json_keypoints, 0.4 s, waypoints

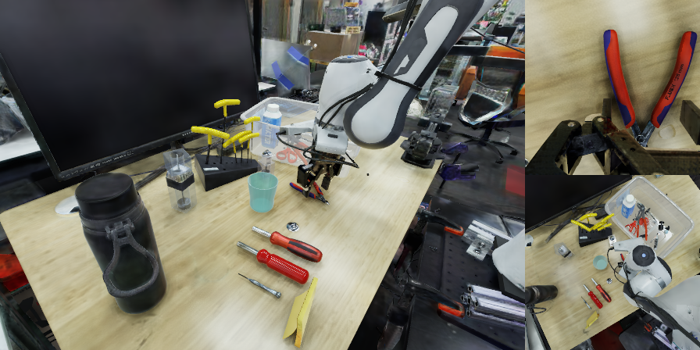R 469 5 15, 6 -3 -100, -41 -91 0, 66. Camera 293 569 434, 44 -71 -55, -83 -55 5
{"arm": {"points": [461.2, 8.7, 135.1, 486.2, 44.1, 15.2, 450.9, -34.1, 15.5]}}

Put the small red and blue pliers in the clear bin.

{"arm": {"points": [461.3, 9.4, 135.1, 478.0, 26.5, 15.3, 459.3, -15.2, 15.5]}}
